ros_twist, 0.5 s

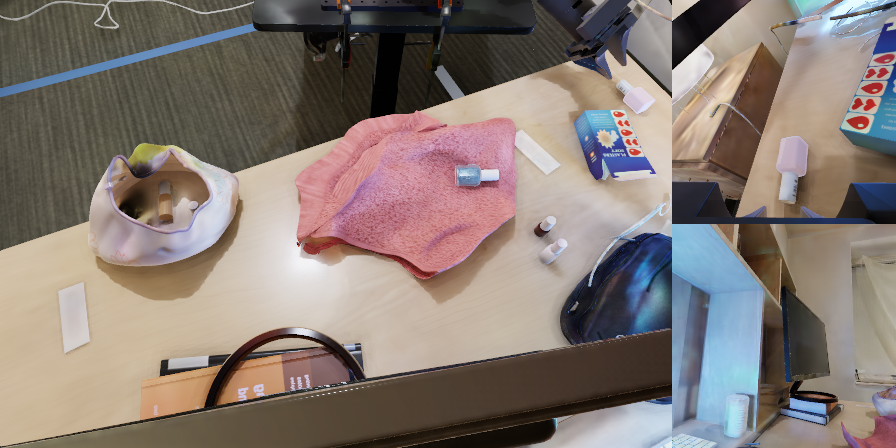R 267 386 41, 56 74 -38, 50 -67 -55, 28. Camera 892 -129 622, -46 0 -89, 0 100 0

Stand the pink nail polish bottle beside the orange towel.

twist: {linear: {x: 0.001, y: -0.002, z: -0.001}, angular: {x: 0.00, y: 0.00, z: 0.00}}
gripper: {position: 0.028}
